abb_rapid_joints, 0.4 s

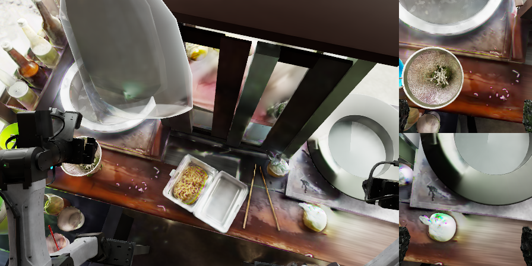R joints -41 90 110 -89 -17 -38, 269 -475 308, 45 0 -89, 0 -100 0, 94. L joints 12 76 98 -84 5 10, 270 354 314, 47 1 -88, 2 -100 0, 94. Camera 53 -15 1065, 37 5 -93, 14 -99 0
T_ROB_R: MoveAbsJ [-41.2,89.6,110.0,-89.4,-17.0,-38.0], vmax, fine, tool0;
T_ROB_R: g_MoveTo 94.0;
T_ROB_L: MoveAbsJ [12.2,76.3,98.5,-84.4,5.5,9.6], vmax, fine, tool0;
T_ROB_L: g_MoveTo 94.0;

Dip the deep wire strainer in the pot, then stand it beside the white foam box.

T_ROB_L: MoveAbsJ [25.5,68.6,88.0,-74.6,16.5,17.4], vmax, fine, tool0;
T_ROB_L: g_MoveTo 82.0;
